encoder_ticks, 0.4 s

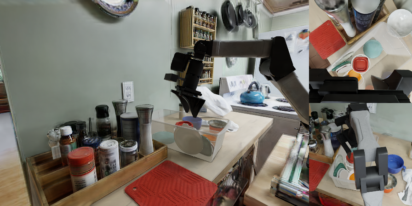R joints 33 128 131 -77 -9 -25, 377 257 145, 15 28 -95, 86 -50 -1, 74. Camera 23 757 312, 74 -64 -21, -65 -76 -2
2427,3508,3543,1175,1950,1762,74

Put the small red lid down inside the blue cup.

2441,3543,3467,1298,1952,1775,74
